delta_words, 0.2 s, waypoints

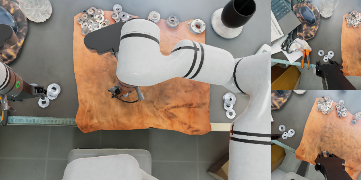R 37 643 131, -1 100 0, 90 1 43, 22. L -211 646 111, 0 100 0, 99 0 16, 49. Camera 698, 10 97 21, 99 -10 0

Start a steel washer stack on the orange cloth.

R left 48 down 6 away 1 cw 7 close 6 L left 8 down 5 away 6 ccw 1 close 1
